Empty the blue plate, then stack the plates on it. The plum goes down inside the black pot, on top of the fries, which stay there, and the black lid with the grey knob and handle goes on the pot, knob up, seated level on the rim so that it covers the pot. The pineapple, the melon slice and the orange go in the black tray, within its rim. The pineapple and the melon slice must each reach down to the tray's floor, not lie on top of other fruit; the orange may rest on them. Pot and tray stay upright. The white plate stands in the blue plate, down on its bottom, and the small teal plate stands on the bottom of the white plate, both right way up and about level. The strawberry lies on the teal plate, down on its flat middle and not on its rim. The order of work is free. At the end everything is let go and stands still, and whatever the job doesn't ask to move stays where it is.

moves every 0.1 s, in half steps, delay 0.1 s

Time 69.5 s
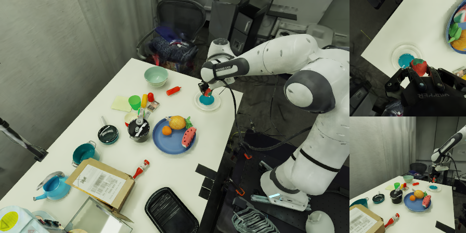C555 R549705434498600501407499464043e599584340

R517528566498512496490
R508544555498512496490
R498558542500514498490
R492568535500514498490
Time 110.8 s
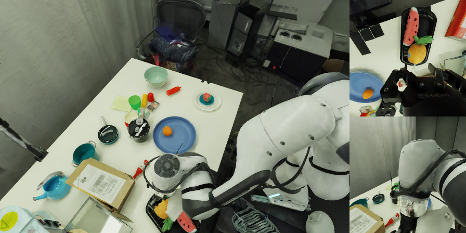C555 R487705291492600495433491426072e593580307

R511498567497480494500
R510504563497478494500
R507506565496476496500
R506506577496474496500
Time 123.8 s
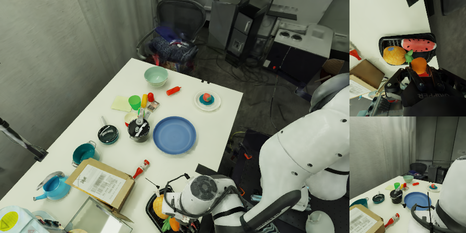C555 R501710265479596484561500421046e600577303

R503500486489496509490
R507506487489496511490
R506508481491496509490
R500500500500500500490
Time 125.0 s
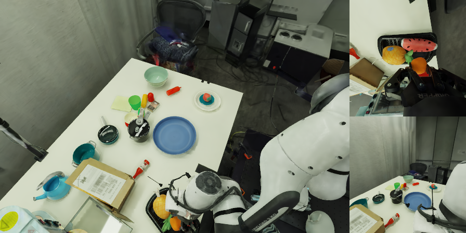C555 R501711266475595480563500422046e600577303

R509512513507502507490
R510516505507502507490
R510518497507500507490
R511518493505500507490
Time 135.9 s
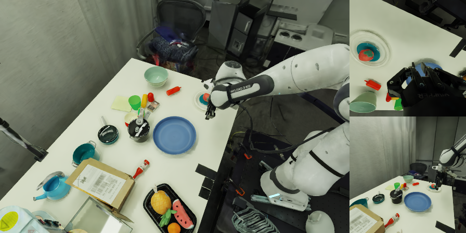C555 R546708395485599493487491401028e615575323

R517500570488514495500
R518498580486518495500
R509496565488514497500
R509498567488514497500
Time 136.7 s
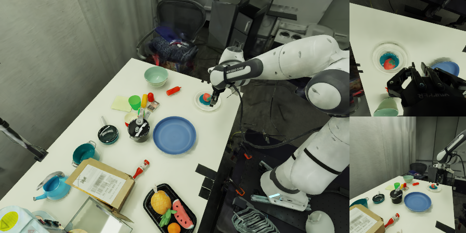C555 R555708417488599490472487405028e608578334

R505498571486516501500
R508496581486518501500
R503496567488516501500
R505498571488516501500
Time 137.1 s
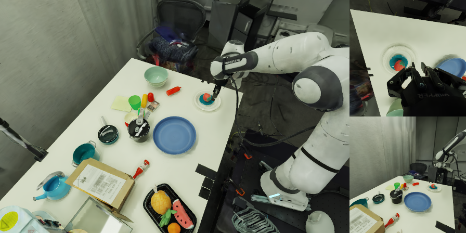C555 R559708428488599488464485408028e604582340

R505502573486516501500
R506502583486518501500
R501502568488516501500
R501508570488516501500
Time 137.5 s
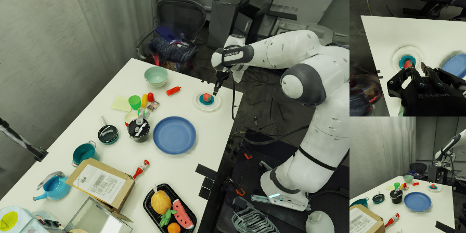C555 R563708439488598486457482412028e602586347

R501514572488518501500
R502518579488518501500
R497516566488516501500
R494520558488516501500
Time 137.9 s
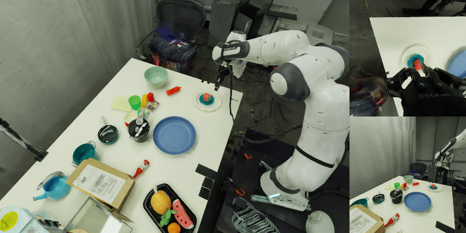C555 R567711449487598484451479415028e599592355

R489520549490514501500
R486518543490514501500
R482514534492512501500
R481510528492510501500
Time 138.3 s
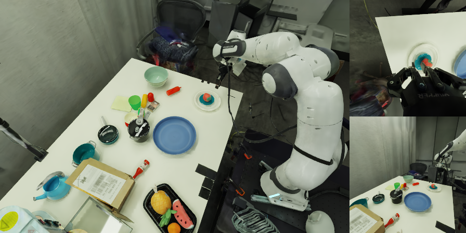C555 R570715456486597482447478418028e598598361

R480506522492510501500
R478504518492508501500
R478502518492508501500
R478502516494508503500
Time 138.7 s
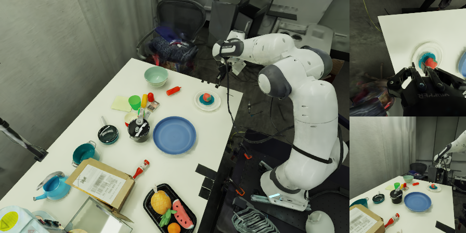C555 R571717460487597481445477420028e597602365

R478502516494508503500
R479500510494508503500
R475496506494506503500
R474492501494506503500
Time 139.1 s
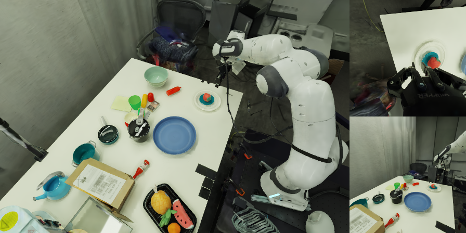C555 R572719462487597481444477421028e597604366

R472490497494506503500
R472490497494506503500
R472490495494506503500
R476492498496504502500
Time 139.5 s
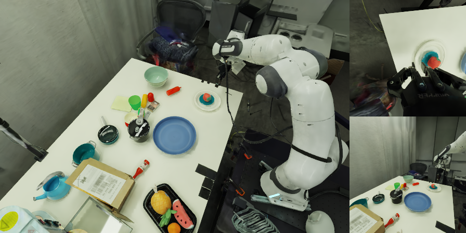C555 R571718463486597480443476421028e597604367

R484496498
R492500499
R496502498
hold
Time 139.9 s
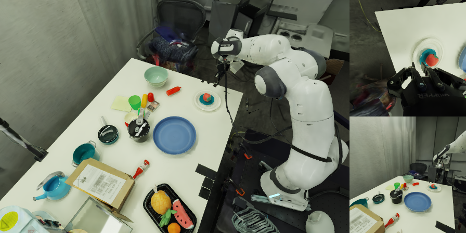C555 R568718463485597479442474423028e596605367

hold
hold
R504498500
R504498500
R504498500
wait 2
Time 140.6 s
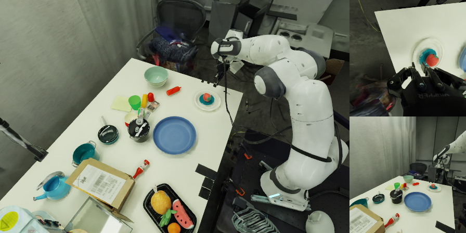C555 R568718462485597479442474423028e596605367

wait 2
R496528498
R492558495
R494560495
R492572495
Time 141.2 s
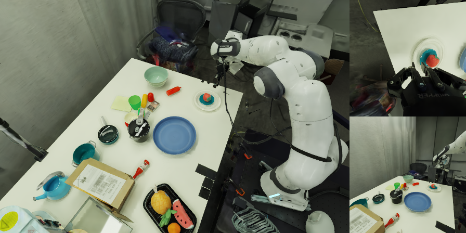C555 R568720462485596478442474423028e596606368

R488574495
R488564495
R488554495
R492536497504498504500
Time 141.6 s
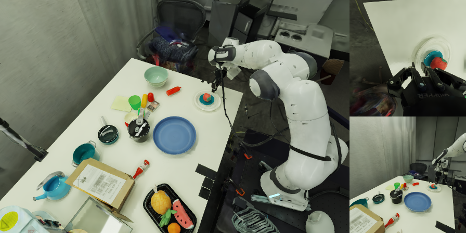C555 R567730460486596477441474424028e594610370

R494520501504498504500
R498510504504496504500
R498506504506496505500
R498506504506496505500
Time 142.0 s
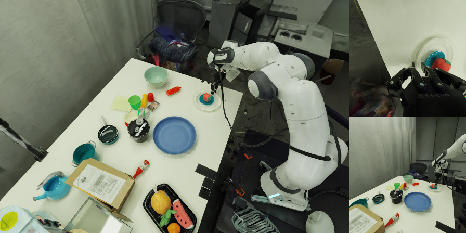C555 R566733460486596477440473424028e593611371

R498506504506496505500
R498504500504498504472
R500502498502498502472
R502500498500500502476
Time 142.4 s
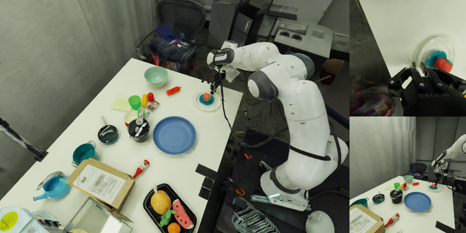C555 R566734461485597479442474423020e593611371

R502496498500500502484
R502496498500500500484
R500498498500500500484
R500498498
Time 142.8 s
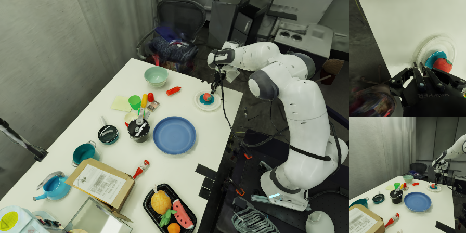C555 R566734461485597479442474423016e594611371

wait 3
R500476498
R500454500
R497418494
R495392485
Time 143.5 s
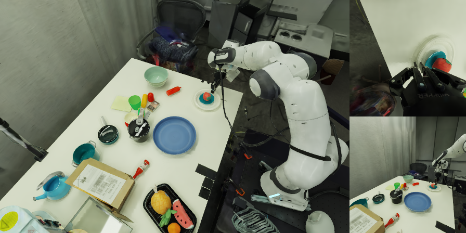C555 R566731461484597480442474422015e594609370

R482402460
R468422436494502495490
R456446417495502493490
R467472428495504491490
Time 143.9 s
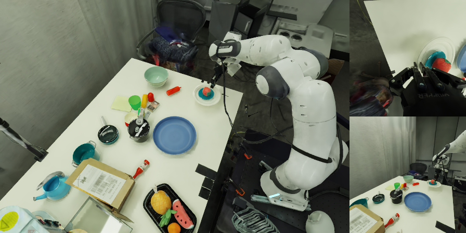C555 R561717458482596481444474421015e596602365

R465488428495504491490
R465496430497506492490
R459500427499506492490
R466500440501506494490
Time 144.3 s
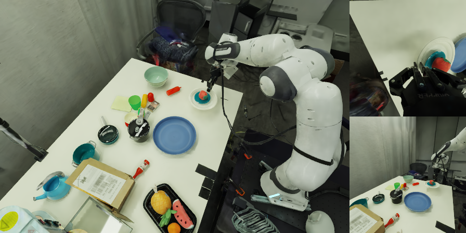C555 R554715447482596478445472422015e595597358

R462498438501504494490
R460496436501506494490
R455496429501506494490
R464496444501506494490
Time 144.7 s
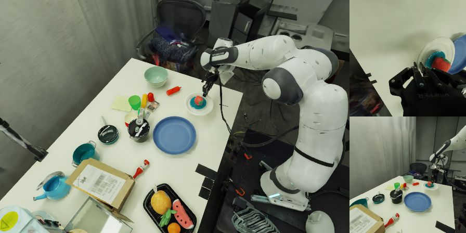C555 R547716438483596478445472422015e594594354

R462494442501506494490
R460496440501506494490
R455496433503506494490
R464496444503506494490
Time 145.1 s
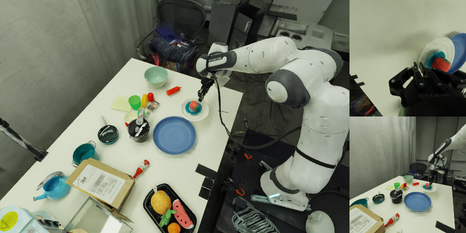C555 R539716428483596478445472422015e593591349

R462496442503506494490
R460496442501506494490
R454496435501506494490
R463496448501506494490
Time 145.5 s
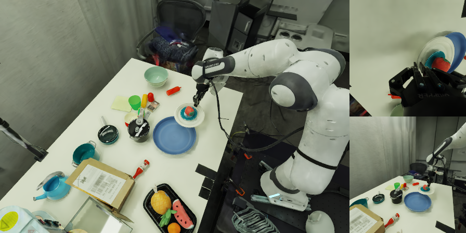C555 R532716418483596478445472422015e593589345

R459496446503506494490
R458496443503506494490
R452498437503506494490
R461498450501506494490
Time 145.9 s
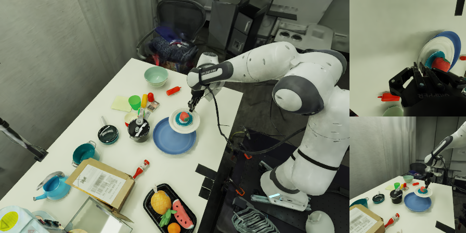C555 R524716409483596478444472422015e592587341

R461504450501506494490
R459510450501506494490
R453516445502506496490
R462514456502506496490
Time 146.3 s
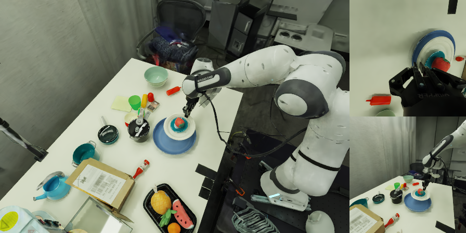C555 R517717400484596478445473421015e591586338

R473530471500506496490
R485540486500506496490
R490548497500508496490
R488552501500508496490
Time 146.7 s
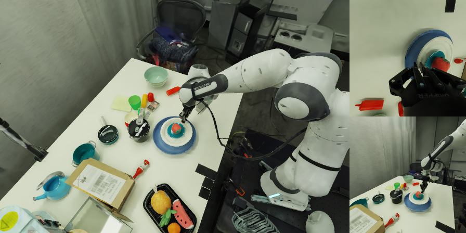C555 R514720393484596479445474421015e589587337

R486546503500508498490
R485540507498506498490
R487534509498506498490
R487530511
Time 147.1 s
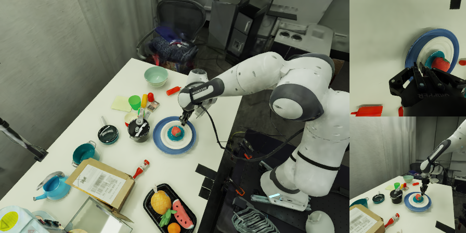C555 R514726392485597479444474421015e587589338

R487528513
R485528512
R485528512
R485524512
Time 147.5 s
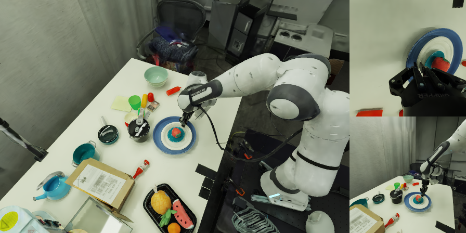C555 R514729392486597479443475422015e585590339

R484520514
R484514514
R486514515
R486514515
R486514515
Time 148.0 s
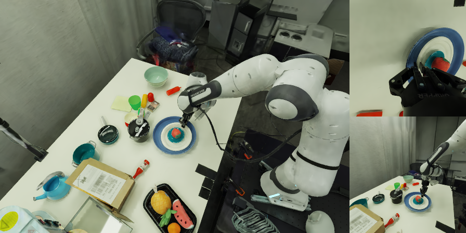C555 R514730392485597479443474422015e585590339

R486514515
R491512513
R495510510
R499506506
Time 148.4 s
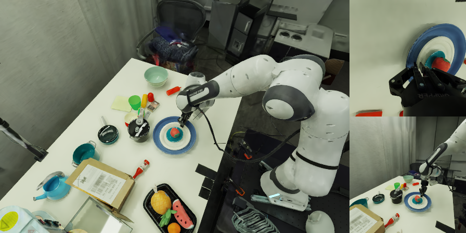C555 R512731393485597479442474422015e583592340

R504504502
R504500500
R506498499
R506498499
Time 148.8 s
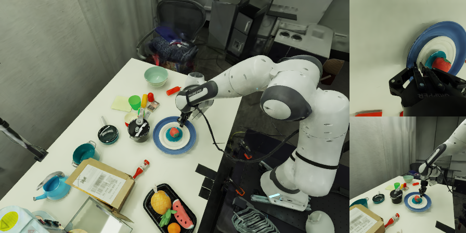C555 R511732394485597479442474423015e583592340

R506498499500500500514
R506498499500500500510
R504498496500500500510
R501496494
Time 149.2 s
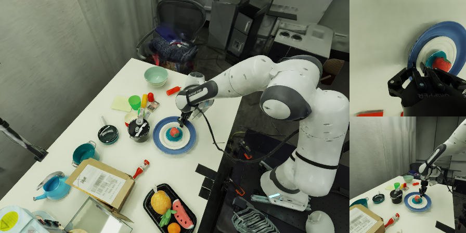C555 R512732394485597479442474423024e583592341

R497494494
R497492494
R497492494
R497492494
R498492496
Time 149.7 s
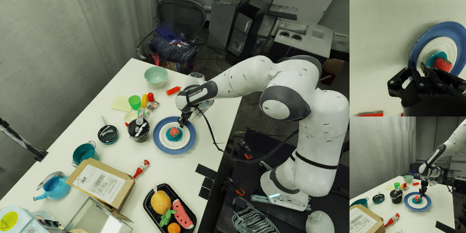C555 R512733394485597479442474423025e582593341

R500492498
R502494498
R506478503
R512460505
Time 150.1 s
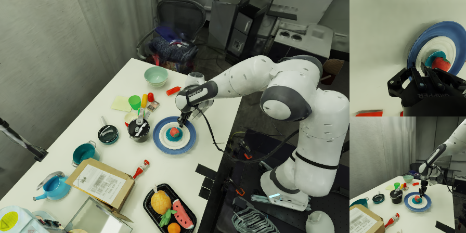C555 R511731394485597479442474423025e583592340

R517432512
R524410517
R532386521498500496540
R536370524498500496540
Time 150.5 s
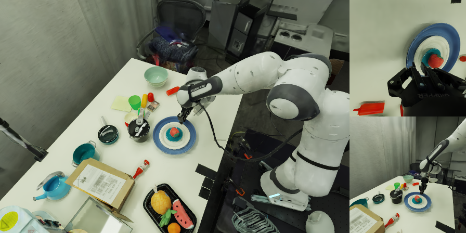C555 R512723396483596479443473422026e587589338

R536360526498502496540
R535356530499504494540
R528400523499504494540
R518444518501506492531
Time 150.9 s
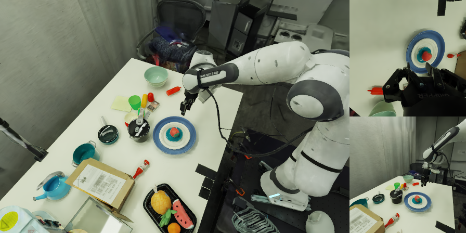C555 R515702399482596479445472421062e596582334

R513484511501504492521
R509506507499504490511
R509512507499504490500
R507512509499504492500
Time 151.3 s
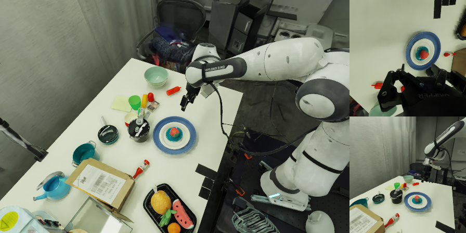C555 R517696400482596479444472422088e599580332

R503510510501504494500
R501506510
R497502508
R497498506
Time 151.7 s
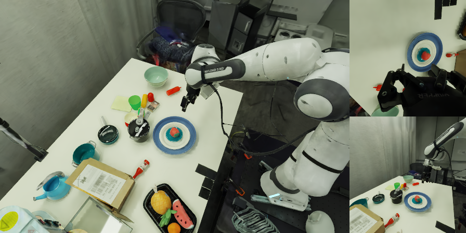C555 R518698400484597479442474423088e599581332

R498498504
hold
hold
hold
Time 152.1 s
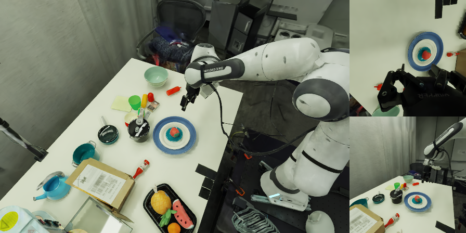C555 R517698401485597480442474423088e598581333

hold
R487502471500504498460
R476504443502508496460
R474506437504508496460
R472506423506510497460
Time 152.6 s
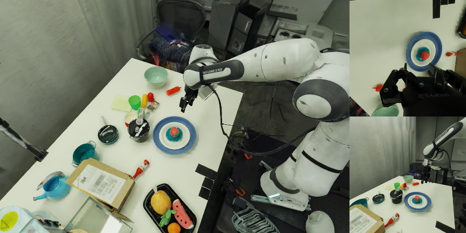C555 R515698398486597479440475424069e598581332

R472506417508514499460
R473504411510516499460
R485500432510512501460
R485500430510512501467
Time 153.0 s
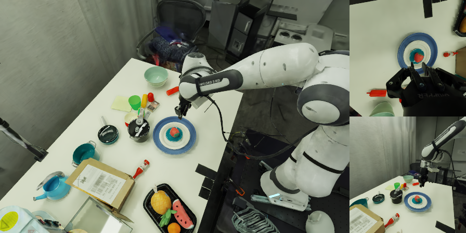C555 R509700386488597481435478427028e597580329

R485500426510514501477
R481502416510516499487
R485502432508512501500
R483502428508512501500
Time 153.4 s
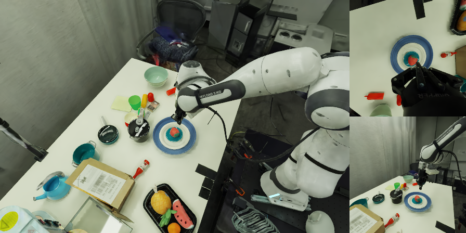C555 R505701376489598485431482430000e598579326

R481502428508514501500
R478504417510516499500
R485502434508512501500
R483502430508512501500
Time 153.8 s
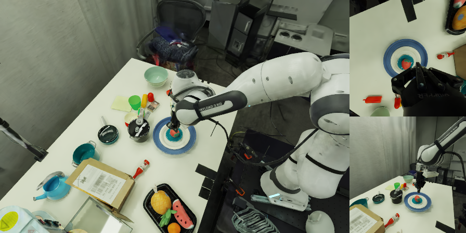C555 R501702366491599488426485434000e598579323

R481502428508512501500
R476504419508514499500
R483502434508512501500
R479506431506512501500
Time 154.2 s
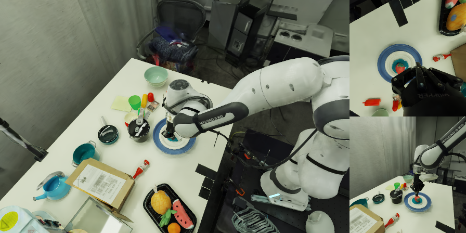C555 R496702355493599491422489438000e597579320

R477512429506514501500
R472516421508514501500
R476516437506510501500
R473520435506510501500
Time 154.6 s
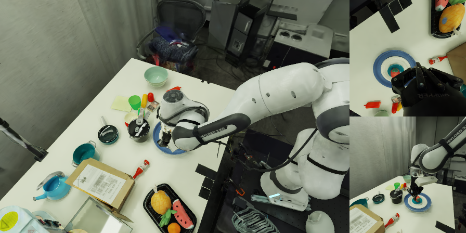C555 R493703344495600493418492443000e596579318

R469524434506512501500
R459528427506514499500
R464522442504512500500
R460526438504512500500
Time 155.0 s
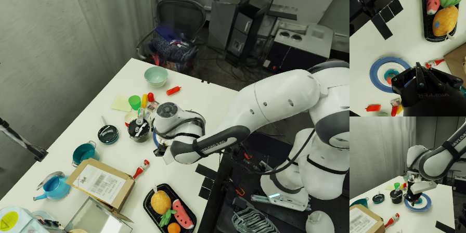C555 R490705334497600496415495448000e593580316

R458530437504512498500
R457532433504512498500
R462528442504510498500
R465526448502508498500
